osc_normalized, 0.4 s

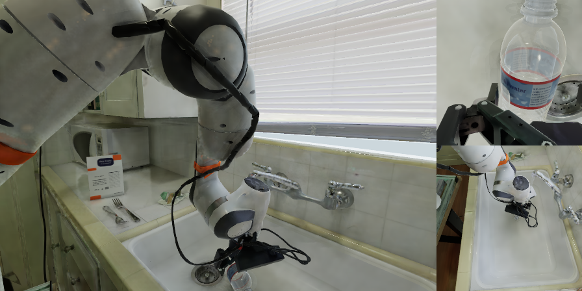R 544 106 44, 6 28 -96, -96 27 2, 84. Camera 130 -351 567, 59 79 -18, 80 -60 1

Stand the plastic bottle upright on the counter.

[0.007, 0.022, -0.069, -0.001, 0.000, 0.005, -0.99]
